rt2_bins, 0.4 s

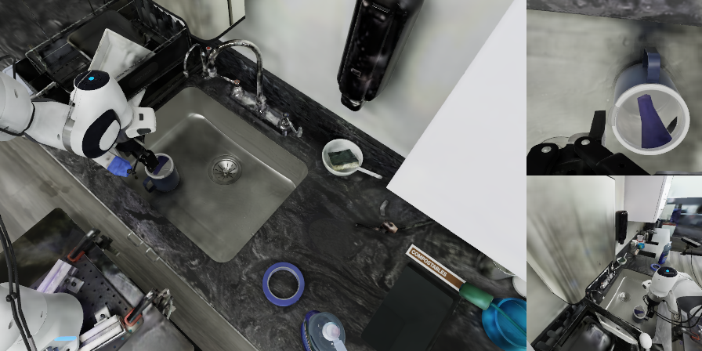R 429 159 187, 0 0 -100, -12 99 0, 87. Camera 266 -452 1102, 35 31 -88, 66 -75 0

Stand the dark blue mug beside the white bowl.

0 126 128 121 128 128 128 111
